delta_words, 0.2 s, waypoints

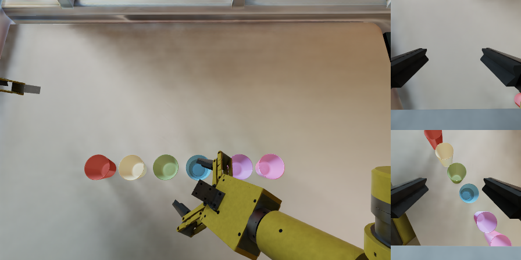R -21 475 10, -44 86 25, 49 0 87, 90. L -513 552 287, 8 94 34, 97 0 -25, 89. Camera 703, -1 96 26, 100 1 0

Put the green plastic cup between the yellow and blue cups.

done
